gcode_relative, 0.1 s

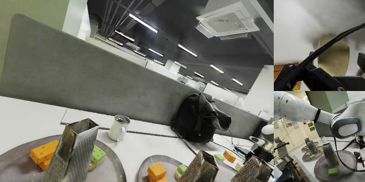R 512 -523 34, 11 11 -99, -67 75 1, 81. Camera 312 513 346, 88 -45 -16, -37 -86 36

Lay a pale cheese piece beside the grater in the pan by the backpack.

G91 G1 X0.0 Y0.0 Z0.0 A0.0 B0.0 C0.0 S79.9
